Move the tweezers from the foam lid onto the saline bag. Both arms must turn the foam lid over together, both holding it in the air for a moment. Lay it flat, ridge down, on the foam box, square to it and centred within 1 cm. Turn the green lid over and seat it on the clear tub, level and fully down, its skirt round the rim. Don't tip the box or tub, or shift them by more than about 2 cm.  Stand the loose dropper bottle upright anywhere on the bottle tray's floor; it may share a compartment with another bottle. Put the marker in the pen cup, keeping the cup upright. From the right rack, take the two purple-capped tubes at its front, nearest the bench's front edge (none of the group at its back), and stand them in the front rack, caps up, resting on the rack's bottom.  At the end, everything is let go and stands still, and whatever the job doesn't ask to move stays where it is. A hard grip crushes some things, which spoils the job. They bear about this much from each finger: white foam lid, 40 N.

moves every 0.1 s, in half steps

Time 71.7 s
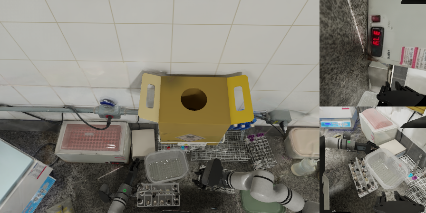C562 R533753298450584522541500591028e619704259 L468780324529532590496406535020e407743211

hold
hold
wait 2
R551516488491514496500 L498472492501508502500
R600532478479528493500 L499448484501518502500
R626542468474534491500 L502442477501536504500
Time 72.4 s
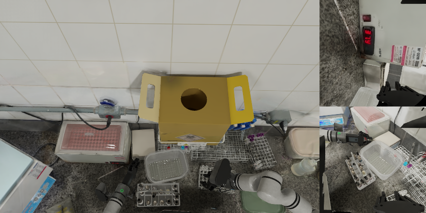C562 R546757296455587520551506586028e623704251 L468773322537531587499406534020e401736212

R624540469474534491500 L504452472500550506500
R624542467476534490500 L510458462502562508500
R622540469479536491500 L518462455504570505500
R624540467478536490496 L524462445504570501500
R624540467478536490500e505504445 L530452446508570498500
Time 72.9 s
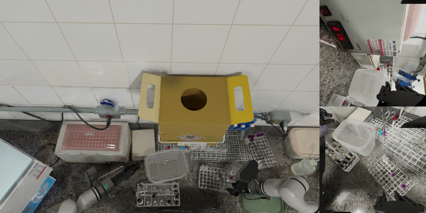C562 R577767288469594515576516563027e627702232 L471761312578530555519405526020e391719219

R622538469480536489490e501506452 L536444438509570495510
R618540468483536490492 L540436435512568492510
R620540468484536488495 L545432425514562490506
R622538467484538486500 L548428422512558490500
R622538467486538487500 L543434425510544491500
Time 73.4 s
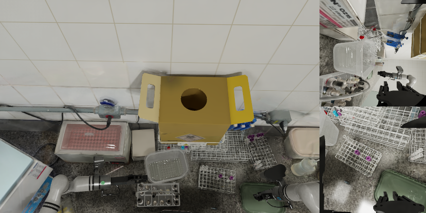C562 R608777281483598509594514532019e627702223 L482745294597521509520402505029e389718236

R620538470486536487500 L538440435509532493500
R620540470488536487500 L526458451505520496500
R617536473490536486500 L517470470503510497500
R605534474490534486500 L507488488e501504498
R593530478492528488500 L503496497
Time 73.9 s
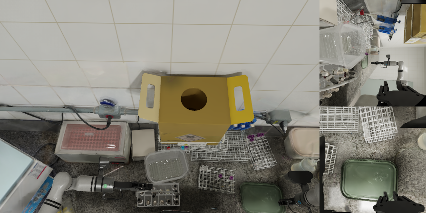C562 R638786274497600501600503500019e627703222 L487737285598518497518402499029e389717238

R564522490498520492500
R541516492498512494500
R515508500
R504502501
hold
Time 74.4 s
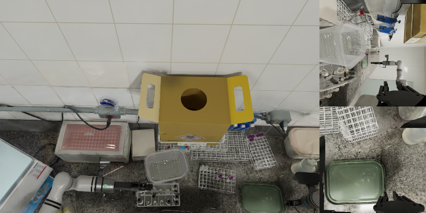C562 R646789272500600500600500492019e627704224 L487737285598518497517402499029e389717238

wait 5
R498522521
R499542542
R499546540
R498540528
R498530509
